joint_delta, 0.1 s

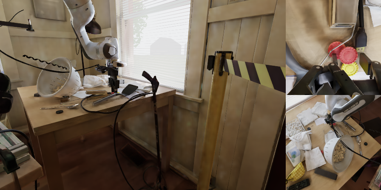R joints -12 48 15 -97 -19 143 37, 669 31 16, 0 0 -100, 38 93 0, 45. Camera -25 -707 283, 78 56 -28, 58 -81 0

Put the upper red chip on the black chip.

R500499500500500495501469
